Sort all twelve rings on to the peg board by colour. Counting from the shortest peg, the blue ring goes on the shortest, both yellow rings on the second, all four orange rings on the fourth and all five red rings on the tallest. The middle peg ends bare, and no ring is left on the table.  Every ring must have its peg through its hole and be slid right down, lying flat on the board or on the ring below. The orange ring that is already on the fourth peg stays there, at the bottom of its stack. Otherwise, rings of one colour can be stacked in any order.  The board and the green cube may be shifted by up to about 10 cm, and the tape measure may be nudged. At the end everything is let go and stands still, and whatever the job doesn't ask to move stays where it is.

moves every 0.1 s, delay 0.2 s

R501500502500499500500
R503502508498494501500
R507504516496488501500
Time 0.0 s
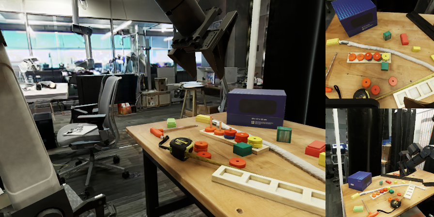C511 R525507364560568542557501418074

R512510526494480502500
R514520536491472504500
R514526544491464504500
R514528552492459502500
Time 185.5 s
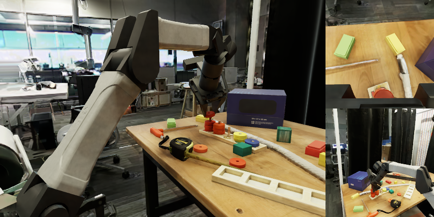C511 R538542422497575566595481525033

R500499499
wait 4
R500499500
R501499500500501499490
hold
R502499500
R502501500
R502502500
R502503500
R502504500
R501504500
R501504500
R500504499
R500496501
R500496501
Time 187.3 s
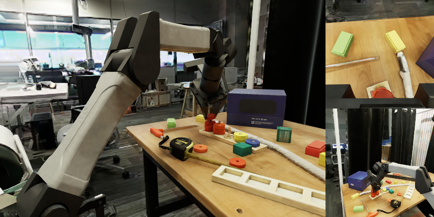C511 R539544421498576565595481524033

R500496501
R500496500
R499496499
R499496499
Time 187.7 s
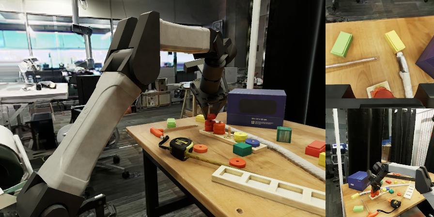C511 R539544422499576565595481524033

R499496499
R499496499
R499496500
R499496500
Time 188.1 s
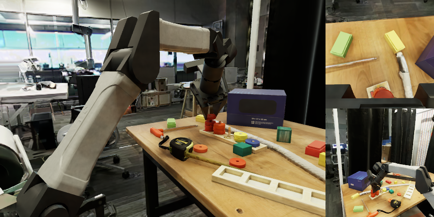C511 R539545422499576565595481524033

R499499500500500501490
R500502501
R500503501
R500504501499503503490
R500505501499506505490
R500506501499512508490
R501507502499516511490
R502507502499518512490
R503507502499519512490
R503505504500513508490
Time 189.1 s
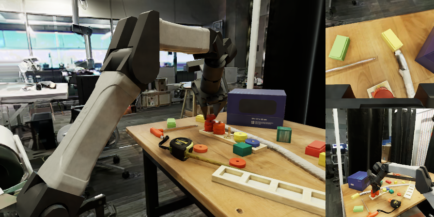C511 R539545421501576565599489512033

R503500505502508504490
R504499506502504502490
R503499505
R503499505
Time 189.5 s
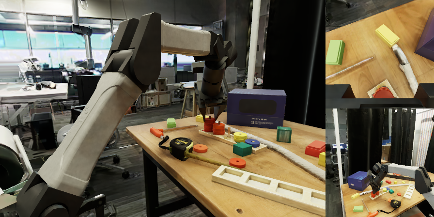C511 R538547421503577563600496501032

R503499506
R502498506
R502498505
R502498504
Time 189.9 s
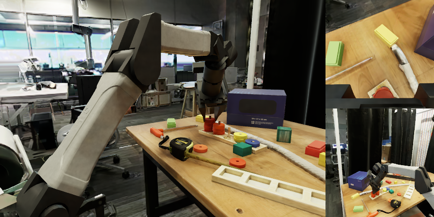C511 R539547421503577564600497500032

R502498503
R501498502
hold
R499498501
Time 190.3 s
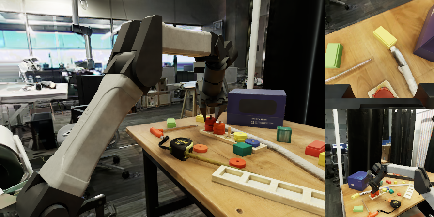C511 R539547422503577564600497500032

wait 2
R500499500501500499518
R500499500500500499518
R499499499500500500515
R498500497
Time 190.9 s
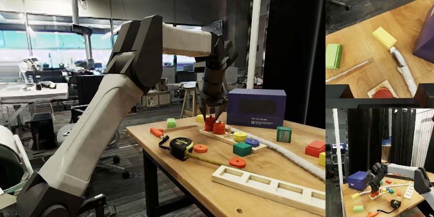C511 R540546423504576565600495500052

R498501498
R498501498
R498501498
R498495497500500500500
R498489497501500499500
R498480498503500497500
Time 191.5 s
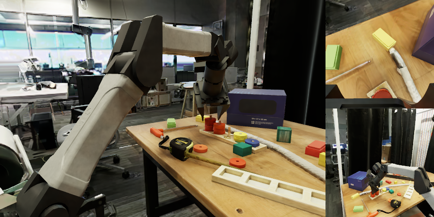C511 R539547423503576565600496500050

R498471498504500495500
R497465497505500495500
R498460497506500494500
R497461493505504495500
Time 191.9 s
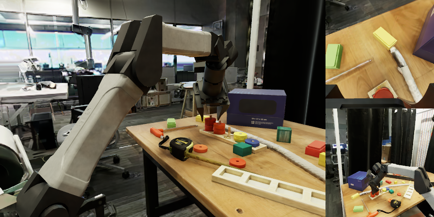C511 R539546422503576565600496500050

R496465490504509496500
R495473484501516498500
R496479480500522499500
R495484477499525500500
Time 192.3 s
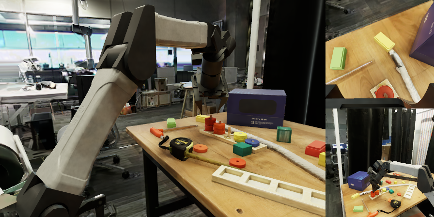C511 R538539420508574566600494495050

R493487477500527501500
R492488477500528501500
R492488477501528501500
R492490477502529500500
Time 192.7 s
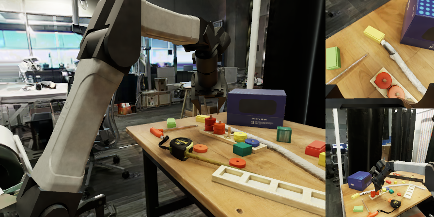C511 R536539412522577560596496471050

R493491477503529499500
R492493476503529499500
R492494476504529499500
R493495476505529499500
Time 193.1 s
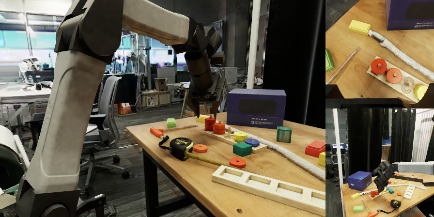C511 R533541405535578553585497448050

R493496476506529498500
R493497475506529497500
R492499475507528497500
R495495483506521497500
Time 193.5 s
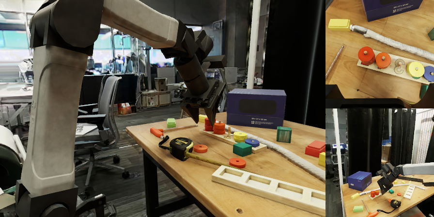C511 R530544397547577543568499427050

R497495486506519497500
R498495489506516496500
R496496488505515497500
R496495489505514497500
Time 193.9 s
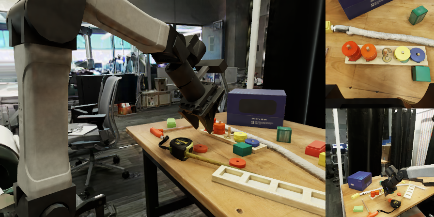C511 R528547391555575535553501415050

R498492494505510496500
R499492496504508496500
R499493496504507496500
R498495496504507497500
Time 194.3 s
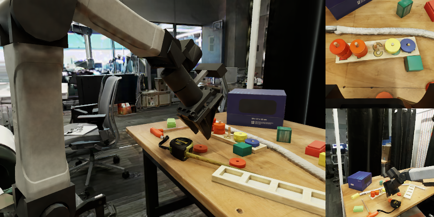C511 R527549388559575531544502410050

R498496495504507497500
R498495497504506497500
R499492499503505496500
R500490501503503496500
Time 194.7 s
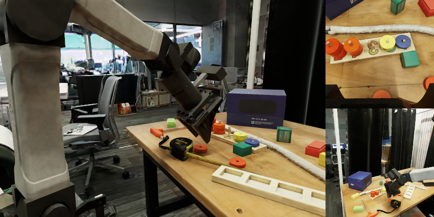C511 R527551386560575528539503408050

R500488502503502496500
R500489501503502497500
R500489501503502497500
R500489501503502497500
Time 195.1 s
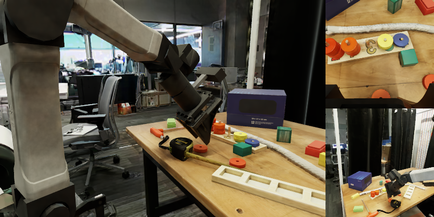C511 R527551386561575527538502407050

R500491501503501497500
R500494501
hold
hold
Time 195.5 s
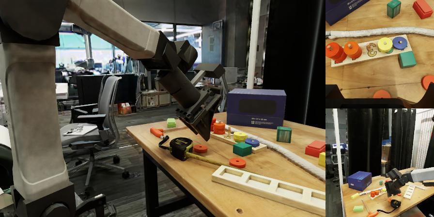C511 R527548386564572528537504407050

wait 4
R499508503498500501500
R497514505497500502500
R498515505497500503500
R499519503496500504500
R501521501495501504500
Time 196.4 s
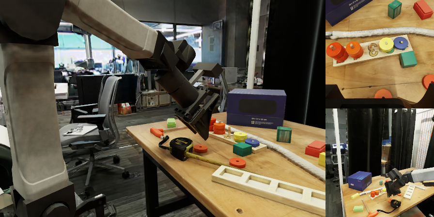C511 R526549387563572528537504407050

R501520501495500504500
R501519501496500503500
R501517500496500503500
R501518500496500503500
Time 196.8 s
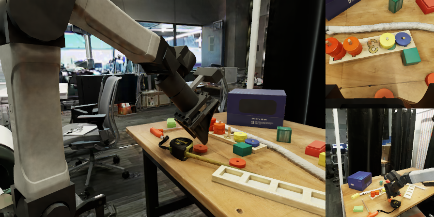C511 R526552387562574526537502407050

R501520500495500504500
R501518500496500504500
R501514500497500503500
R501509500
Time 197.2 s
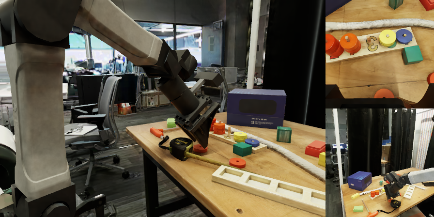C511 R526555387560576524537501407050

R501509500
R501509500
R501509500
R501508500
R501504500
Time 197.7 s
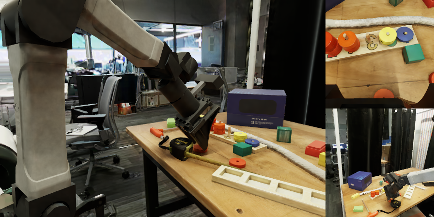C511 R526556387560577523537500407050

hold
hold
hold
R501499501500500500469
R501499501500500500469
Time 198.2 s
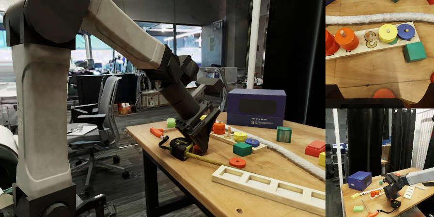C511 R526558387559577523537499407050

R501498500500500500483
R501498500500500499487
R502492500501500498487
R502486500503500497487
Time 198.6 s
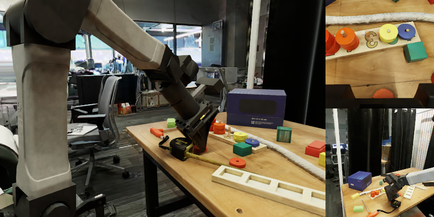C511 R525558388559577523537500407033

R502475500505500495490
R501465501507500493490
R501456500510500492490
R501451499511500491490
R500455499510500491490
R499462499508500493490
R499469499507500494490
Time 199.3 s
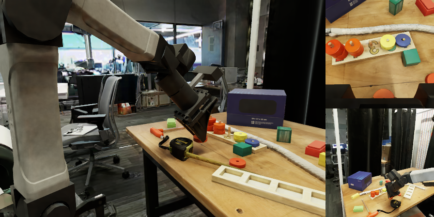C511 R525548388564571529537505407033

R499472499506500495490
R499473499506500495490
R499474498506500495490
R502471502504496495490
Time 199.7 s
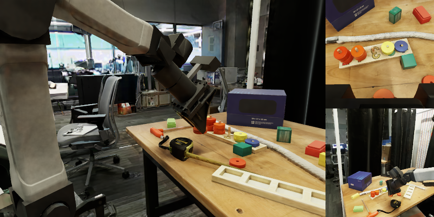C511 R525543387566569531537507407033

R505469506501492495490
R507469512498485495490
R511471517495479495490
R512481516492476496490
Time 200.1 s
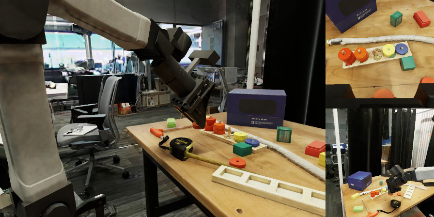C511 R526538389565567535542506409033

R512489515490474497490
R511490515490473497490
R511488516492472496490
R512487516493472496490
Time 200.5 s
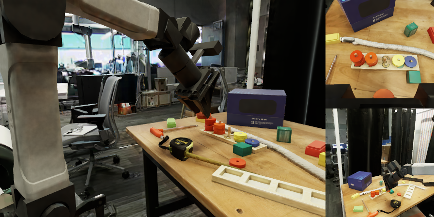C511 R529535393557571541561497421033

R512488516493472496490
R513490516494471495490
R513492517495471495490
R513493516496471495490
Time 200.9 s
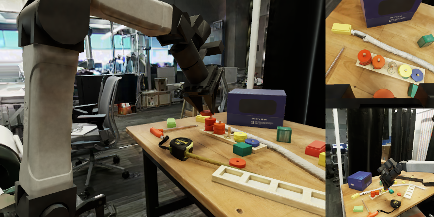C511 R533535397546575547579490440033

R514493516497471495490
R513493516498470494490
R514494516499470494490
R513495517500470494490
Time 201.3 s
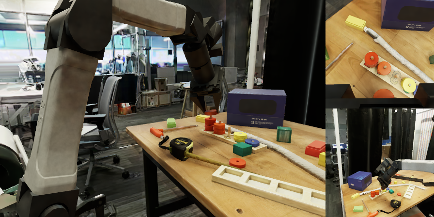C511 R536536401533578553592486463033

R514496517501470494490
R513498517502470493490
R513499518504469493490
R512500516504471494490
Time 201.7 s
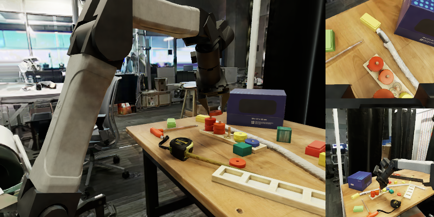C511 R540538405519579558598484490033

R510500515505474494490
R509499513506479494490
R506496510505484495490
R505496507504488496490
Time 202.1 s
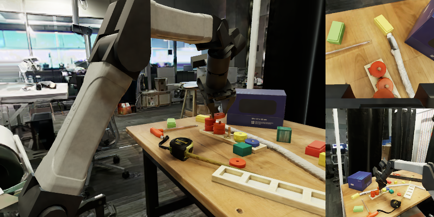C511 R543541409505578563597482514033

R505497506504491497490
R505500505503492498490
R505502504502493499490
R505501503502494499490
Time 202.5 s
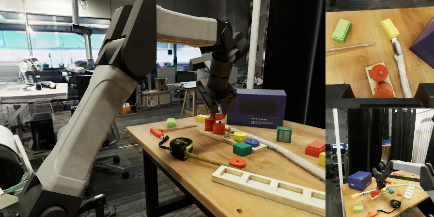C511 R543542410500577564595480524033

R505498502503496498490
R505494502503497498490
R504493501503498498490
R504493501503498498490
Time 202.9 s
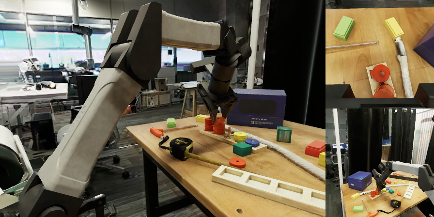C511 R543544411497577564594481527033

R504493501502499498490
R504494501502499498490
R503495501
R501498501
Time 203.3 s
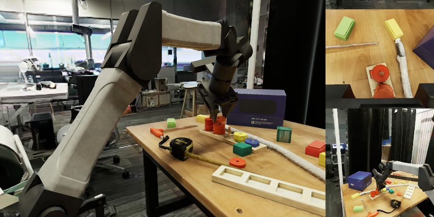C511 R544543411497576565594480528033

R501498501
hold
hold
hold
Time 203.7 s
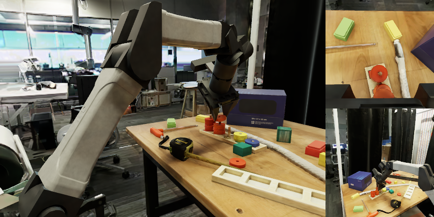C511 R544542411497575566594479528033

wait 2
R499501503501499501490
R498501505503499501490
R498504505
R498507502500499502490
R495512498498500504490
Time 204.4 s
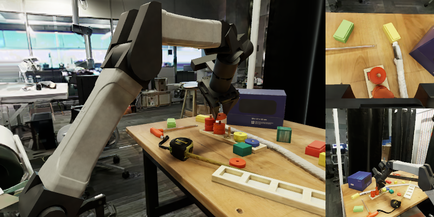C511 R545541413498573568593476528033

R495513498497500504490
R496513498498500504490
R496514498497500504490
R496512498498500504490
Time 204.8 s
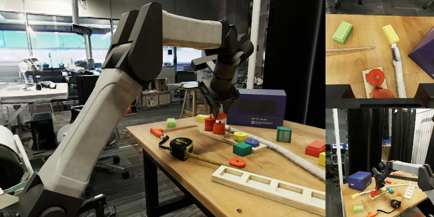C511 R545542413497573568593478529033

R496510498498500503490
R497508498498500503490
R497507498
R497506498
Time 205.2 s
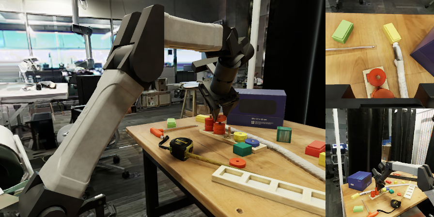C511 R545544413495574568593479529033

R498505499
R498503499
R499502499
R499502499
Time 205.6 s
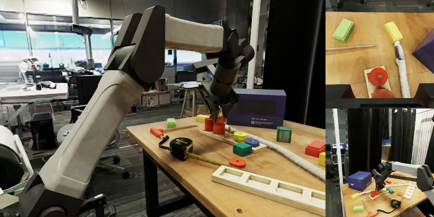C511 R544545413494574567594481529033

R499502499
hold
hold
hold
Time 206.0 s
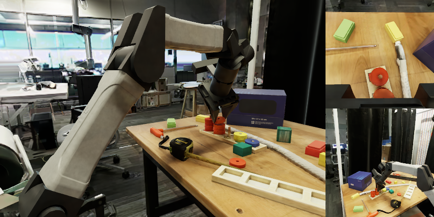C511 R544545413494574567594481530033

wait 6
R500501500500500500490
R500500501501500499490
R501500501
hold
R501499501
R502499501
hold
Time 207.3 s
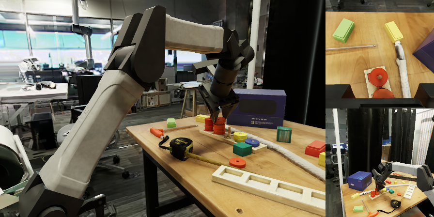C511 R544545413494574567594481530033

R502500501
R501499501
R501499501
hold
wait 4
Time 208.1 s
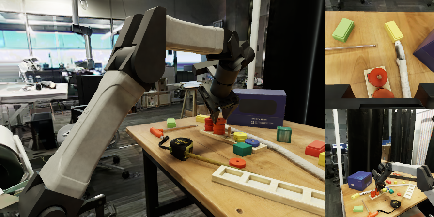C511 R544546413494574567594481530033

hold
hold
hold
hold
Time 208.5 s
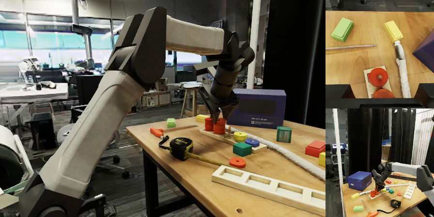C511 R545546413494574567594481530033

R500500500
R501502500
R501503500499504502490
R500504499498507505490
R500505499498512508490
R501505500498516510490
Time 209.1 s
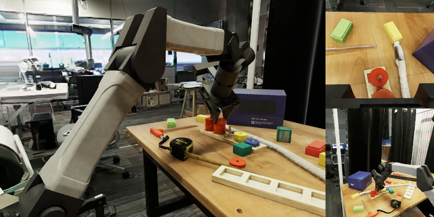C511 R545546414494573568594481528033

R501506500498518511490
R501506499498518512490
R500504499498513509490
R499502500499508505490
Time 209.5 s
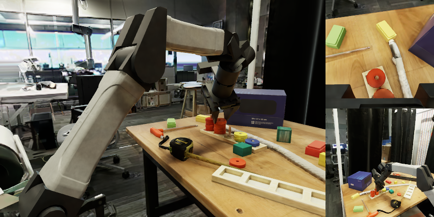C511 R545546414498573568599490513033

R501502500499505503490
R501502500499503502490
hold
hold
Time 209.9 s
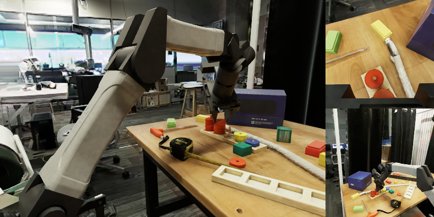C511 R545547414499573568600494507033

R501501500499501500518
R501501500499501500518
R501501500499500500515
hold
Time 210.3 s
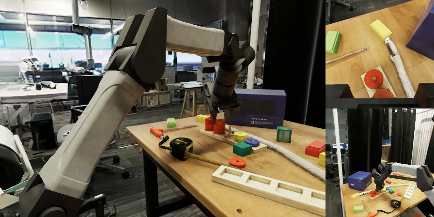C511 R545547414500574568600495506053

R501499502
R502496502
R501494502
R500491502502500498500
